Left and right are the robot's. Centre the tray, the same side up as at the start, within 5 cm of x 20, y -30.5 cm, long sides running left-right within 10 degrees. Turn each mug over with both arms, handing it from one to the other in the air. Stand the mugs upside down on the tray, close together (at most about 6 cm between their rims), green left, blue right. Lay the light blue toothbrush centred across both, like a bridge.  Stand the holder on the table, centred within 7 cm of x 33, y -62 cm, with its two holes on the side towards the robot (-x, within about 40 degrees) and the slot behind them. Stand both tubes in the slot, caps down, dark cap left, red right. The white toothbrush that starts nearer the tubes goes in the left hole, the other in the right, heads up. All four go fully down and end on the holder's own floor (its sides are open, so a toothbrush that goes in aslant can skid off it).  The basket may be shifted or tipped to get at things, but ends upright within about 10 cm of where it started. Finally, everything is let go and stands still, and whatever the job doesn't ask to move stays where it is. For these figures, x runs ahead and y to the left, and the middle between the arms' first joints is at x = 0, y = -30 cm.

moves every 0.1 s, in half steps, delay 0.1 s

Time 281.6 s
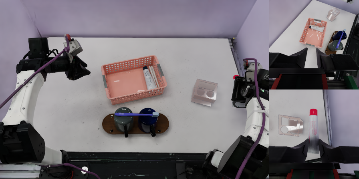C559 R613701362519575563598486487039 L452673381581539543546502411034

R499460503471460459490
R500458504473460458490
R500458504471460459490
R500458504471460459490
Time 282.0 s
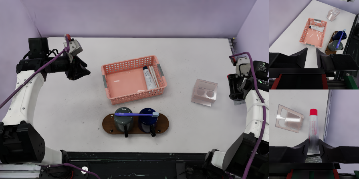C559 R611697364518579558595471510039 L452673381581539543546502411034

R499460503471462459490
R499460503471462459490
R498462501470462457490
R498462501469462458490
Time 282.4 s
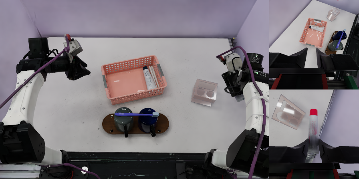C559 R609693366520583552586459532039 L452673381581539543546502411034

R498464501470462457490
R499464498470462457490
R498464497470462457490
R499462498469462455490
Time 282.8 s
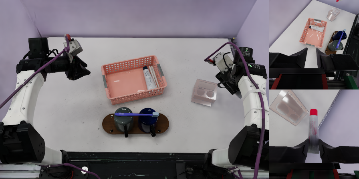C559 R607691367524586545570452553039 L452673381581539543546502411034

R499462498471462454490
R499464498471464454490
R498464497471464454490
R499462498471464454490
